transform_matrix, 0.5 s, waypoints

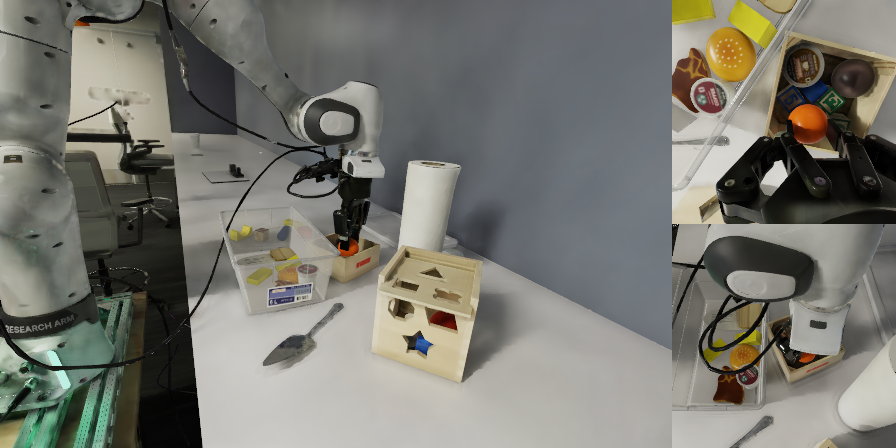R 561 -4 77, -2 0 -100, 83 56 -2, 44. Camera 205 -629 374, 43 84 -33, 90 -44 5
matrix: -0.559 0.829 -0.017 0.561 0.829 0.559 -0.003 -0.004 0.007 -0.016 -1.000 0.077; gripper: 0.044

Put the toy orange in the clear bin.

matrix: -0.522 0.837 -0.163 0.485 0.852 0.519 -0.062 -0.015 0.032 -0.171 -0.985 0.193; gripper: 0.004
